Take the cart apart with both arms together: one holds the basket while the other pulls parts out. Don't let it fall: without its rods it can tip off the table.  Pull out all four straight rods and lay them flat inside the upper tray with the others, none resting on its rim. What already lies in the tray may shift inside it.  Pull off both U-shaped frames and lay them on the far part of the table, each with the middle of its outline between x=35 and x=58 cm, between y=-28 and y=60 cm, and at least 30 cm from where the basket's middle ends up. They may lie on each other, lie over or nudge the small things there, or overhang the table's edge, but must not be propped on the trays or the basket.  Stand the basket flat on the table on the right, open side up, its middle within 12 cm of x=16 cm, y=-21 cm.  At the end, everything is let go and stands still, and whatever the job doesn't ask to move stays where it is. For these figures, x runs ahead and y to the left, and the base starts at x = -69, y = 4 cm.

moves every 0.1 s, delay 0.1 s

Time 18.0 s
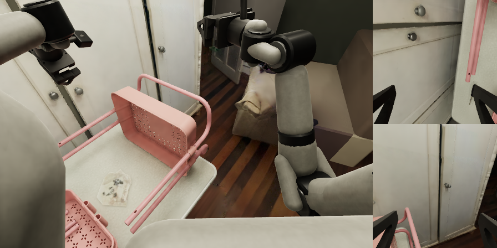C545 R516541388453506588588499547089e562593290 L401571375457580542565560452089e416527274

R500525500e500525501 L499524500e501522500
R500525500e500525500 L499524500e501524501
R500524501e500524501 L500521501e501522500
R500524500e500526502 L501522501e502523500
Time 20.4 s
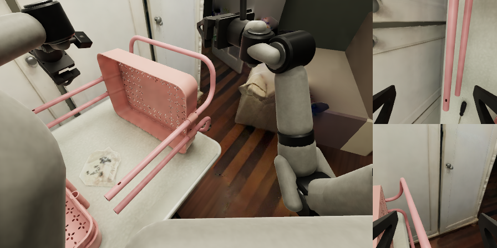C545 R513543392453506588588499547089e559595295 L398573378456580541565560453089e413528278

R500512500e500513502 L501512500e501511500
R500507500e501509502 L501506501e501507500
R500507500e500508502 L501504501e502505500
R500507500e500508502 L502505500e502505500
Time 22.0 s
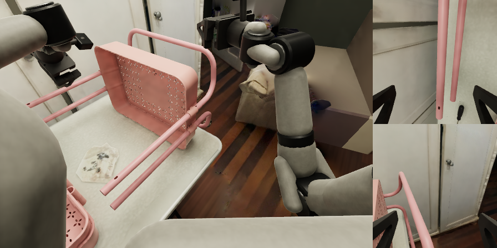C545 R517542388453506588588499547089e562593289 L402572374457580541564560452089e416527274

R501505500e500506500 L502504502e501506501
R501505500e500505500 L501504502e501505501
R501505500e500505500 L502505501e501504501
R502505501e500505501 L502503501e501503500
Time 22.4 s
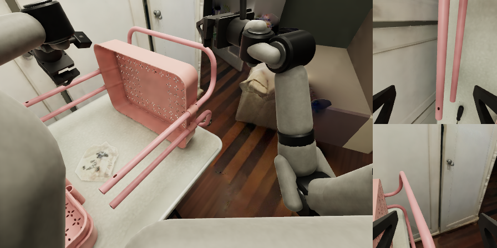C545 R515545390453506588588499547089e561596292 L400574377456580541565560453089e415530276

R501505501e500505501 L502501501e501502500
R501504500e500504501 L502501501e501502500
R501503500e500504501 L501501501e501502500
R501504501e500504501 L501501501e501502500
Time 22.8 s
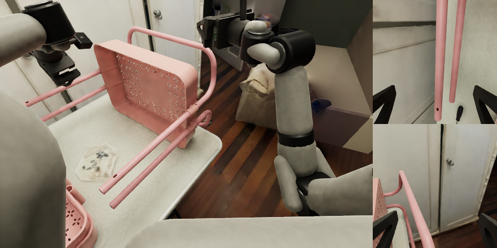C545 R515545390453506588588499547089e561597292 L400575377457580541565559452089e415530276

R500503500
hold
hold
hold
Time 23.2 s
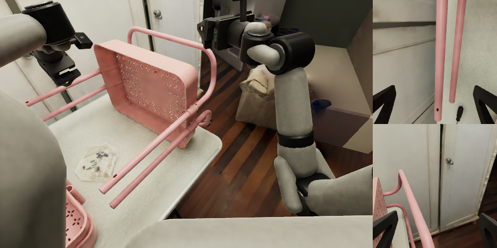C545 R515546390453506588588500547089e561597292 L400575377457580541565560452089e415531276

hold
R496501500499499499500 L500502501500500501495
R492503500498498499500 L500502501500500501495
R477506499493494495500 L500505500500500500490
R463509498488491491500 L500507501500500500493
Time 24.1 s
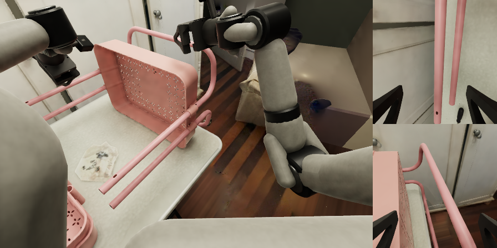C545 R496553389444536575579498561089e556585302 L400577377456580541564560452071e415532277

R447505495485487488500 L500509503500501500490
R447506495484487488500e482445523 L499508503500500500494
R451504495486487489500e483441519 L499508502500500500491e503499503
R457502496488489489500 L499507503500500501494e503499503
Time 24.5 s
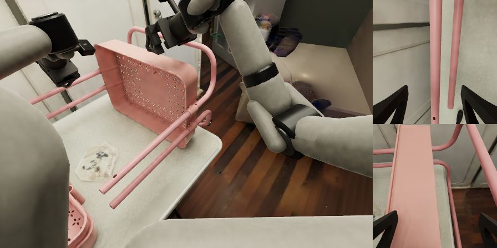C545 R478558388440558555568501573089e549569311 L400580378457580541564560451060e415534277

R471500497493493492500 L500505501499500500491
R482496497497496496500 L501500503500500500494
R493495499 L500499502
Re502492501
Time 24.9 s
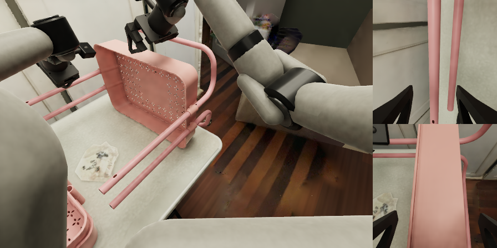C545 R466559386442570541560503580089e543553314 L399582378456580541564560451049e416533278

L501501501
hold
R503500502
R504501502
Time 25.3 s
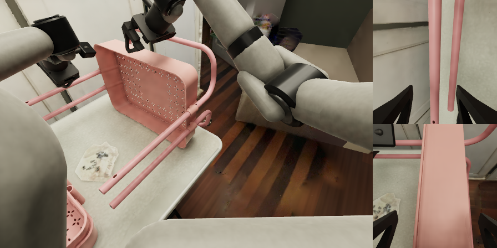C545 R464559386441570540559504581089e543551314 L399582378456580541564560451049e416533278

R503501502
R502501501
hold
hold
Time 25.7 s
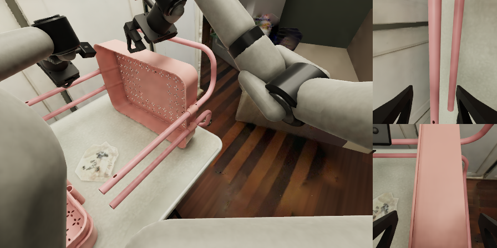C545 R465559386442570541560504580089e543551314 L399582379456580541564560451049e416533278

hold
R498502500
R497503501
R492510504
R488515507
R484519509e494490500
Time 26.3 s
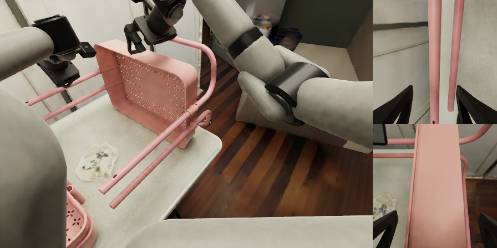C545 R465562388442571541561503580089e543550314 L399582379456580541564560451049e416533278

R481518509e491487499
R483515508500499500500
R485515509
R487510503
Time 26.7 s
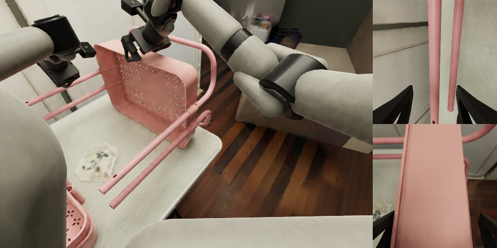C545 R460569393443571541561504579089e540547314 L399582379456580541564560451049e416533278

R489504500
R493500499501498500460
R495499498500498500460
R497500499500499500460
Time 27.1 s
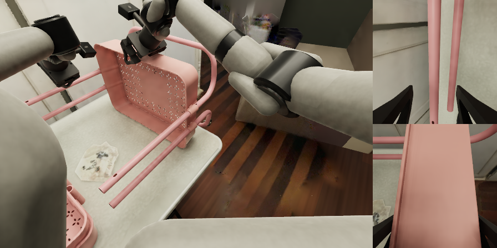C545 R457572393442571540560503580075e538545314 L399582379456580541564560451049e416533278

R498500500500500500460
R498500499500500500460
R498500499500500500460
R498500499
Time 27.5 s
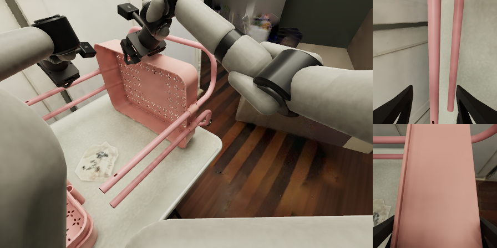C545 R457572393442571540560503580074e538545314 L399582379456580541564560451049e416533278

R498500499
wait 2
R499498500
R499497500
R500494500 L502501502
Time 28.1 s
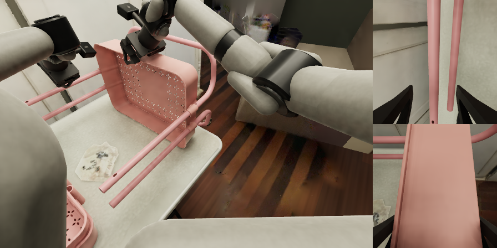C545 R457572393442571540560503580074e537545314 L399582379456580541564560451049e416533279

R500491501 L503501503
R507491509 L508501510
R514491518501501500490 L511501517500501500500
R521491527503502500490 L517501523
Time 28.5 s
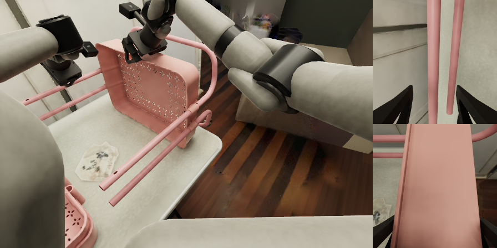C545 R458571395442572538560505580074e537542313 L400582381456580541563560451049e418534281

R526491532504503499490 L520500525501503500500
R521492526503502499490 L520500524501503499500
R514493518503502499490 L517500522
R504499508 L511500515
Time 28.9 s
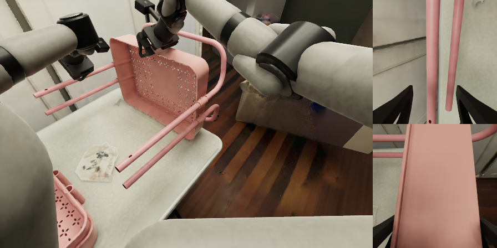C545 R467571405445572541563504578074e536536313 L406582390457580542562560450049e423536288

R497504502 L509500509
R497505501 L504500503
R498504501
R499504501
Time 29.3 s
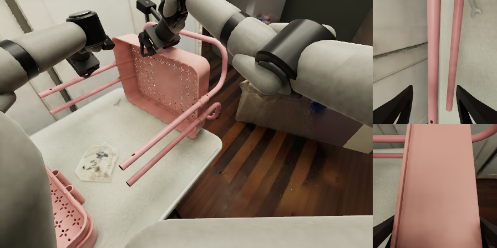C545 R467572406445572542563502578074e536535313 L409582393458580542562560450049e426536291

R500504501
R501504501
R500503500
R501504501
R501504501
R502504501
R501503500
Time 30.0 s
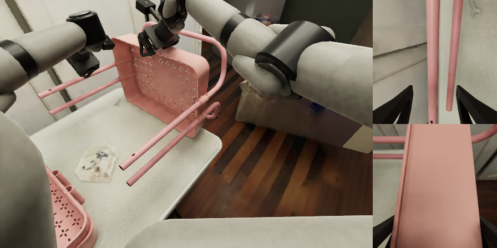C545 R466572406444571543562502578074e536536313 L409582393458580542562560450049e426536291

R501503500
R501503500
R501502500
R501502500
R500502500
hold
R501502500
R502502500
R501502500
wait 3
R500502500 L499503501
R500503500 L498505503
R501504500 L493512508
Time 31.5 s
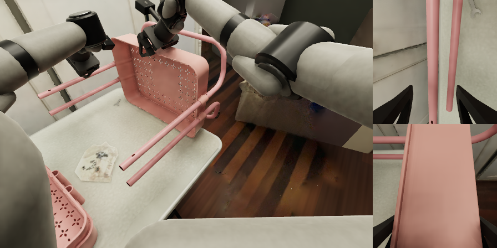C545 R466572406444571543562502578074e536536313 L409582393457580542562560450049e426537292

R501505500 L491520513
R500506500 L490526514
R500507499 L490527514
R501507500 L495518511
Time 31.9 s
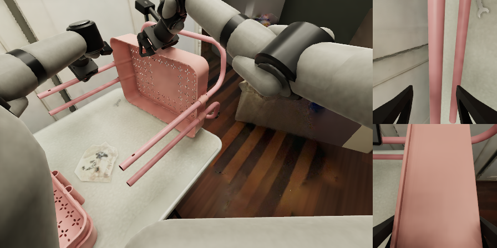C545 R466572406444571543562502578074e536536313 L404589398457580542563560450049e428540294

R501508499 L499510507
R501508500 L501503505501501500460
R502508500 L500500503502501500460
R502508500 L500499502502500501464
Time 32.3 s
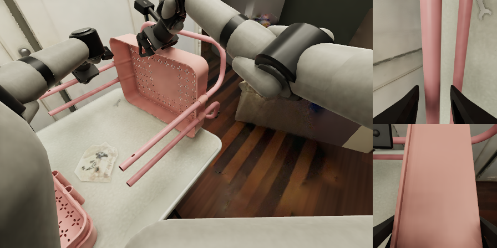C545 R466571406444571543562501578074e536536313 L403593400458580542563559449026e430543296

R502508500 L500500501501500500484
R502508500 L501501501500500500484
R502507500 L500501501500500500484
R502508500
R502508500
R502508500
R502508500
R502507500
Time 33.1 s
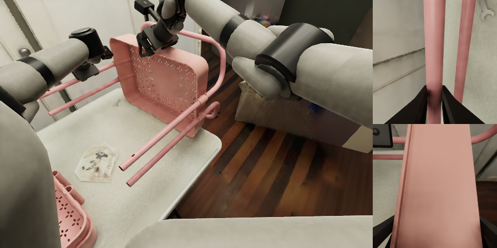C545 R466571406444571543562501578074e536536313 L403593400457580543562560450016e430543296

R502508500
R502508500
R502508500
R502508500
R502508500
R502508500
R502508500
R502508500
R502508500 L500501497498500497490
R502508500 L498502494497499494490
R502508500 L496504488493498490490
R502508500 L494506484491498486490
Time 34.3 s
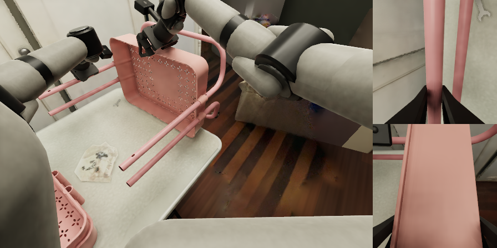C545 R466571406444570543562501579074e536536313 L403593400461582541565556449016e430542296

R502508500 L491506481489497485490
R504508501 L489506481488497485490
R505507503 L490507483490498488490
R508507505 L492507485492498491490
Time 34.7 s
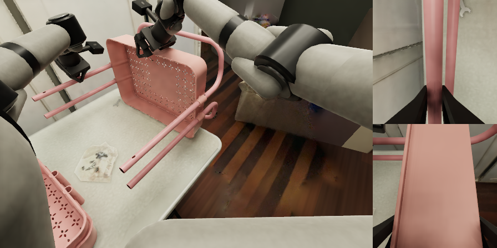C545 R463572404442570541560502580074e536537313 L401592396477592531574537444016e431538296

R510508505500503498490 L494507488494498495490
R511508506500503498490 L496508490496498498490
R512507507500503498490 L497508492497499499490
R512507506500503498490 L496508492497499499490
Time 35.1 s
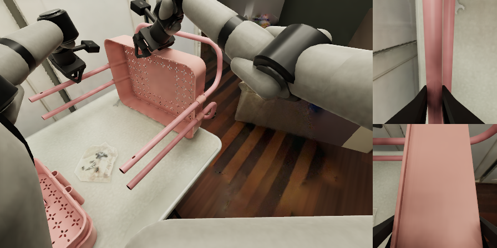C545 R463572404441570541559503580074e535537313 L400592394482594528576532443016e431536297

R512508506500503498490 L496508492497498499490
R512507506500503498490 L497509492497498499490
R512507506500503498490 L497509492497499499490
R512507507500503498490 L496508492497498499490
R512507507500503498490 L497508492497499499490
R512508506500503498490 L496508492497499499490
R512508506500503498490 L497509492497499499490
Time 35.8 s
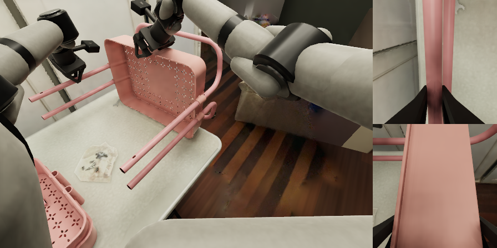C545 R463572404441570541559503580074e535536313 L400592394482594528576532443016e431536297

R512507506500503498490 L497509492497498499490
R512507506500503498490 L497509492497498499490
R512507506500503498490 L496509491497498501490
R512507506500503498490 L495509491497497504490
R512507506500503498490 L494509491501497511490
R512507506500503498490 L493509490506497517490
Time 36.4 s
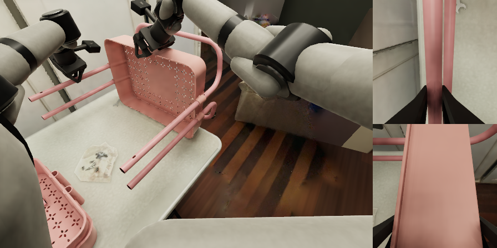C545 R463572404441570541559503580074e535536313 L400592394480594528575533443016e431536297

R512507506500503498490 L493511489506498514490
R512507506500503498490 L492511489503498509490
R512507506500503498490 L492511488498498500490
R512507506500503498490 L492511487494497495490
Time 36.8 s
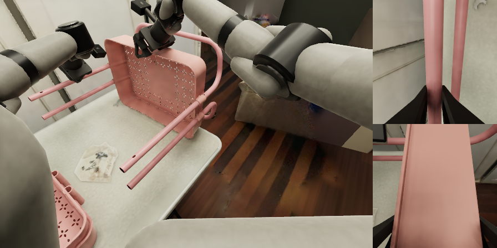C545 R463572404441570541559503580074e535536313 L400591394462585538567553448016e427539294

R512507506500503498490 L493511487489497489490
R512507506500504498490 L493511487487496486490
R512507506500504498490 L494511487488497488490
R513507507500504498490 L495511487490497491490
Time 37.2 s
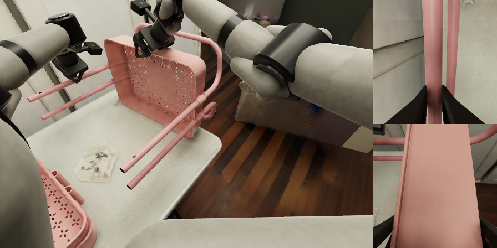C545 R462571404441570540559504581074e535536313 L400592394474592529573539444016e430536296

R513507507500504498490 L495512488493497494490
R513508507501504498490 L496512489495497497490
R513508507501504498490 L495512489496498499490
R514507508500504498490 L495512489496498499490
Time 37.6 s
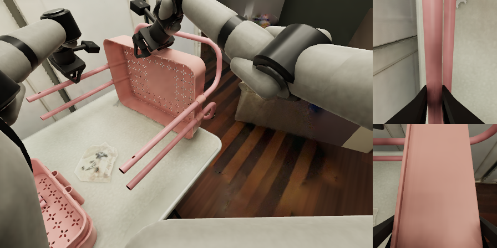C545 R462571403441570540559503581074e535537313 L400592393479594525576532443016e432535297

R515508508500504498490 L496512489496498499490
R514508507500503498490 L496512489496498499490
R514507507500503498490 L496511490496498499490
R513507507500503498490 L497510492497499499490
